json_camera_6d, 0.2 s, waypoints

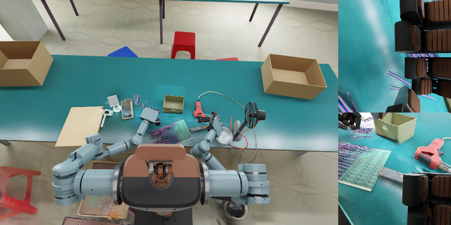R 238 59 1264, -76 4 64, -64 6 -76, 144, tips -79 -43 124, -125 -203 92, -100 -217 86, -14 -82 62, 5 -92 53. L -102 50 1367, -6 55 83, -4 -84 55, 0, tips -72 87 95, -66 99 98, -38 89 78, -12 82 62, 8 92 54. Camera 1219, 2 -53 -85
{"right": {"position": [0.238, 0.059, 1.264], "rotation": [0.070, 0.997, 0.015, -0.642, 0.057, -0.764], "gripper": 0.144, "thumb": [-0.079, -0.043, 0.124], "index": [-0.125, -0.203, 0.092], "middle": [-0.100, -0.217, 0.086], "ring": [-0.014, -0.082, 0.062], "little": [0.005, -0.092, 0.053]}, "left": {"position": [-0.102, 0.050, 1.367], "rotation": [-0.997, -0.004, -0.072, -0.037, -0.836, 0.547], "gripper": 0.000, "thumb": [-0.072, 0.087, 0.095], "index": [-0.066, 0.099, 0.098], "middle": [-0.038, 0.089, 0.078], "ring": [-0.012, 0.082, 0.062], "little": [0.008, 0.092, 0.054]}}

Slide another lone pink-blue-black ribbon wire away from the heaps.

{"right": {"position": [0.239, 0.055, 1.263], "rotation": [0.070, 0.997, 0.017, -0.644, 0.058, -0.763], "gripper": 0.145, "thumb": [-0.079, -0.043, 0.124], "index": [-0.125, -0.204, 0.091], "middle": [-0.101, -0.217, 0.086], "ring": [-0.014, -0.081, 0.062], "little": [0.005, -0.092, 0.053]}, "left": {"position": [-0.111, 0.057, 1.365], "rotation": [-0.997, -0.010, -0.076, -0.033, -0.836, 0.548], "gripper": 0.000, "thumb": [-0.072, 0.087, 0.095], "index": [-0.066, 0.098, 0.098], "middle": [-0.038, 0.089, 0.079], "ring": [-0.012, 0.082, 0.061], "little": [0.008, 0.092, 0.053]}}
